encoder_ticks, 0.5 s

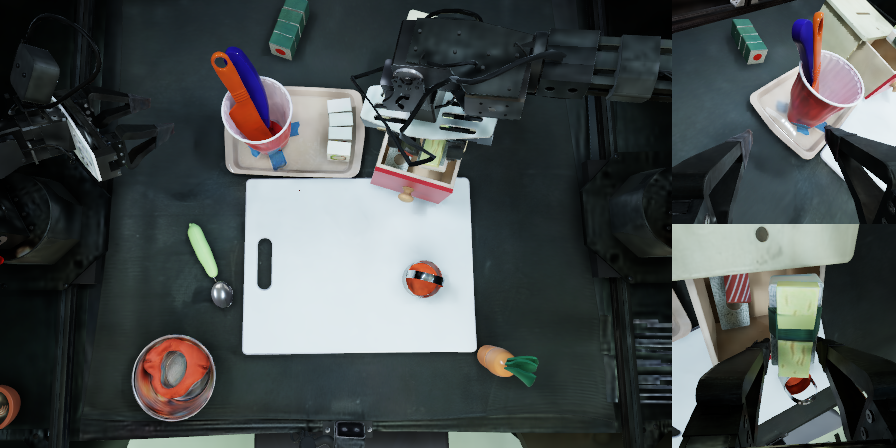R joints -14 15 0 2 91 93, 78 -116 136, -9 -30 -95, -29 -91 31, 36. L joints 32 -54 81 -29 -1 6, 131 259 134, 47 -76 -44, -69 -63 35, 60. Camera -99 17 713, 14 0 -99, -1 -100 0
1884,2224,2052,2066,3088,3110,36,2411,1428,2968,1717,2033,2115,60

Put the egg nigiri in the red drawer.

1889,2238,2085,2067,3036,3101,20,2411,1428,2968,1717,2033,2115,60
